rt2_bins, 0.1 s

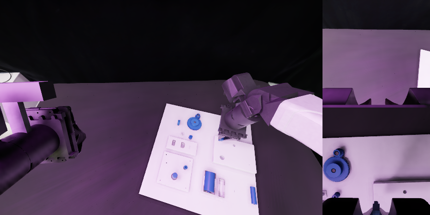R 368 -175 81, 23 -8 -97, -35 -94 0, 10. L 335 248 232, 74 0 -67, 0 -100 0, 25. Camera 208 49 547, 54 -3 -84, -5 -100 0

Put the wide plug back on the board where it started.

0 128 118 128 127 129 128 255 128 128 128 128 128 128 170
